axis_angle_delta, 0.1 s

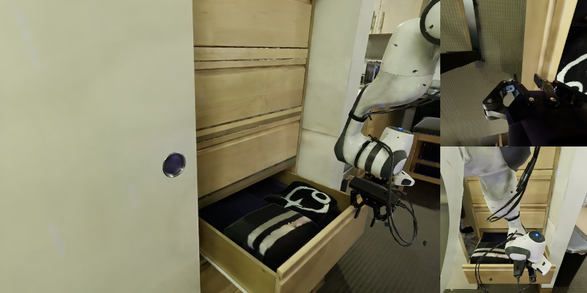R 410 -187 178, 11 1 -99, 99 1 11, 50. Camera 177 708 737, 70 -63 -35, -67 -75 0

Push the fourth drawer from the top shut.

position: 3.1 -0.3 -0.4; rotation: -0.15 -0.93 -0.33 1.9; gripper: 5.0
